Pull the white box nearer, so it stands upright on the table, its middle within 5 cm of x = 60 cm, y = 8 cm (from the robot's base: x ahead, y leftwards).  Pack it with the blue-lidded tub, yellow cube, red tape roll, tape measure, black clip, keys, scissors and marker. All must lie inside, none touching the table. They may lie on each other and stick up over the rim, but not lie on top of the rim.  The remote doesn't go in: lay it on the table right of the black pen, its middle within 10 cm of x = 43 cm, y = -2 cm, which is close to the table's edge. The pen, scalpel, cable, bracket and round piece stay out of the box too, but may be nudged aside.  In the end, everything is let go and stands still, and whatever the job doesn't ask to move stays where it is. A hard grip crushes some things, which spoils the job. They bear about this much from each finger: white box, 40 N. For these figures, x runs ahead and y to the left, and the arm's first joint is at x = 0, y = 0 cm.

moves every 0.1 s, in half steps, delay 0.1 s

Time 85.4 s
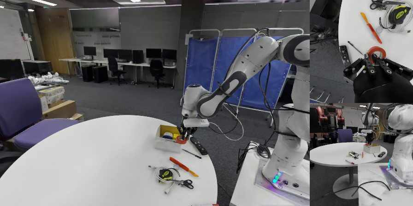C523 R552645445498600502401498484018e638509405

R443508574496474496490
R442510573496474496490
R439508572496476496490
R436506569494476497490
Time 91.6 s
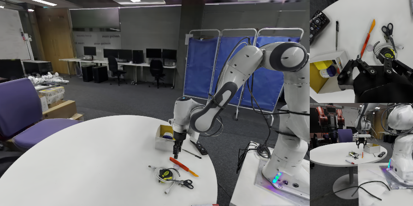C523 R540659417500600498463498407066e625515405

R553508416506460500500
R553508416506460500500
R551506423506464500500
R547504433504468502500
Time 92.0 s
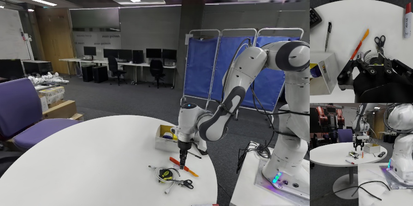C523 R545662403501600498481498402066e625515402

R542502445504472502500
R535496470504480502500
R532494479506484500500
R529492484507486502500
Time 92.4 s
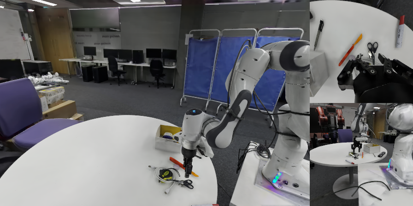C523 R547664395501600497491497400066e625515400

R529492481507486502500
R528492480504488502500
R528492483504488502500
R526492487504490502500
